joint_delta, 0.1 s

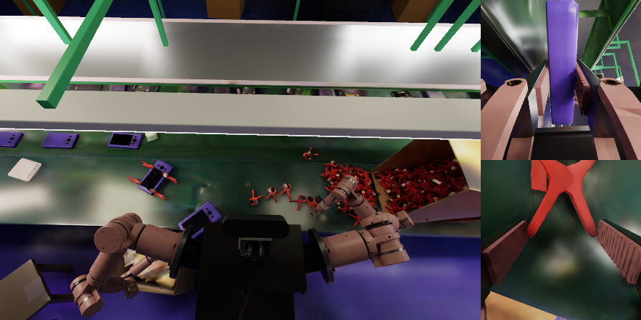R joints -88 55 85 -136 44 117 12, 251 -382 18, 11 -5 -99, 58 -81 10, 66. L joints -33 -76 123 -73 8 -78 -76, 108 315 44, 65 -76 2, -4 -1 100, 22. Camera -129 31 1253, 48 1 -88, 3 -100 0

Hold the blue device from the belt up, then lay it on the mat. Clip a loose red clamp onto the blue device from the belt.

R543512540484556561540459 L451539486427546563520478
